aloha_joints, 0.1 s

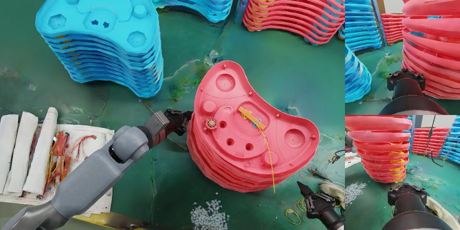R joints -89 45 46 102 25 -15 -41, 420 -329 81, 65 50 -57, 61 -80 0, 0. L joints 46 -61 1 -99 -26 39 7, 565 45 81, 66 -48 -58, -61 -79 -3, 0. Camera 183 19 1139, 32 8 -94, 25 -97 0
[0.808, -1.071, 0.024, -1.725, -0.448, 0.688, 0.122, 0.00, -1.549, 0.789, 0.795, 1.773, 0.440, -0.269, -0.709, 0.00]

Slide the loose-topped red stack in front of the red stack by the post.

[0.760, -1.086, 0.072, -1.688, -0.444, 0.671, 0.184, 0.00, -1.282, 0.708, 0.614, 1.586, 0.430, -0.222, -0.844, 0.00]
